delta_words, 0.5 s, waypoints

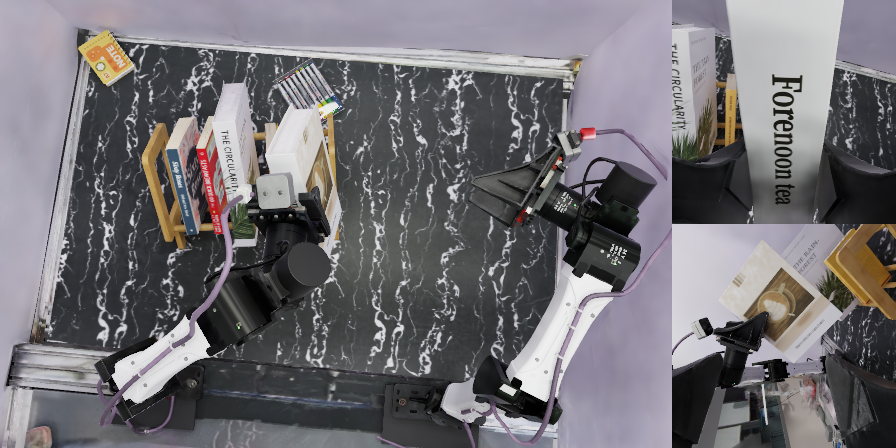R 216 826 161, -82 18 55, 17 98 -7, 90. L -58 831 156, 7 35 93, 97 -23 2, 42. Camera 1231, 0 99 13, 100 0 0

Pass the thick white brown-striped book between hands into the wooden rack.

R left 1 up 2 near 2 tipaway 0 open 1 L left 16 down 48 away 17 tipnear 2 ccw 1 tipleft 15 close 30
